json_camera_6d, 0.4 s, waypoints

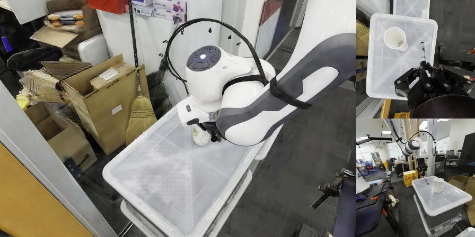R 125 57 700, 22 50 83, 83 34 -43, 20. Camera 738, -5 -71 -70
{"arm": {"position": [0.125, 0.057, 0.700], "rotation": [0.505, -0.793, 0.342, 0.834, 0.345, -0.431], "gripper": 0.020}}

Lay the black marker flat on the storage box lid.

{"arm": {"position": [0.125, 0.137, 0.783], "rotation": [0.390, -0.919, -0.052, 0.823, 0.373, -0.428], "gripper": 0.000}}
